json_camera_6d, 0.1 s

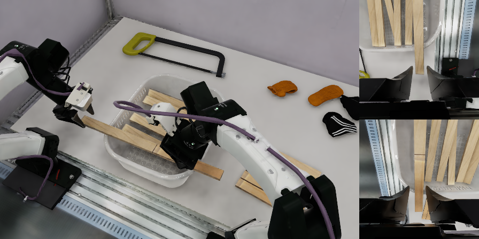R 10 95 879, -47 33 81, 41 -73 54, 43. L -260 -7 957, 66 58 48, -43 81 -40, 41. Camera 904, 0 -63 -78
{"right": {"position": [0.010, 0.095, 0.879], "rotation": [-0.778, -0.593, -0.208, 0.414, -0.732, 0.541], "gripper": 0.043}, "left": {"position": [-0.260, -0.007, 0.957], "rotation": [0.623, -0.054, -0.780, -0.427, 0.812, -0.398], "gripper": 0.041}}

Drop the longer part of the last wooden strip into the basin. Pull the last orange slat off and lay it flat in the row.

{"right": {"position": [0.010, 0.092, 0.882], "rotation": [-0.777, -0.595, -0.203, 0.423, -0.734, 0.531], "gripper": 0.044}, "left": {"position": [-0.260, -0.007, 0.957], "rotation": [0.622, -0.055, -0.781, -0.427, 0.812, -0.398], "gripper": 0.041}}
